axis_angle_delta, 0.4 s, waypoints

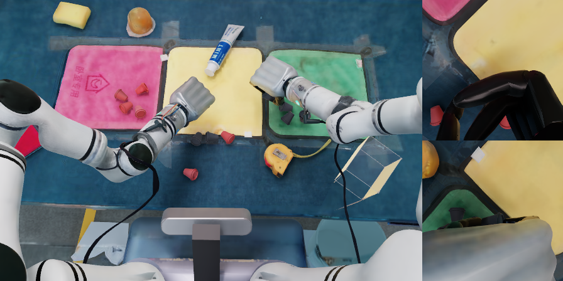R 490 -145 62, -1 1 -100, 72 69 0, 33, tips -10 94 125, -22 122 148, -26 80 93, -40 82 78, -56 82 70. L 431 52 62, 0 0 -100, 76 -64 0, 43, tips 13 93 127, 31 128 146, 28 79 83, 42 83 73, 66 79 80. Camera -3 -16 874, 41 2 -91, 2 -100 -2

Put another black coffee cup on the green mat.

right position: 2.2 -3.2 0.1; rotation: -0.13 -0.13 -0.98 3.9; gripper: 1.8; thumb: 0.0 0.0 0.0; index: 0.0 0.1 0.0
left position: -3.0 -7.2 -0.6; rotation: -0.90 0.12 0.42 0.3; gripper: 5.0; thumb: 0.0 0.1 -0.1; index: 0.0 0.0 0.0
